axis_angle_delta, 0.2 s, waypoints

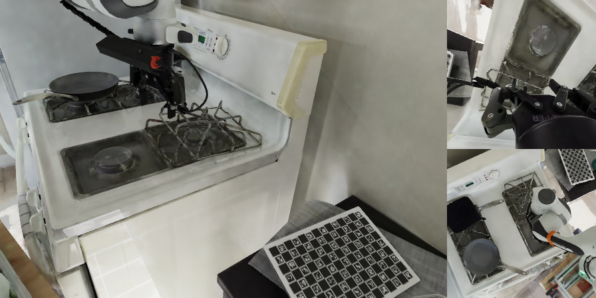R 464 67 108, -1 8 -100, -12 99 8, 88. Camera 70 -466 410, 66 53 -53, 65 -76 4

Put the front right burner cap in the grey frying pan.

position: -2.9 1.8 -0.9; rotation: -0.88 -0.42 -0.24 2.7; gripper: 8.9
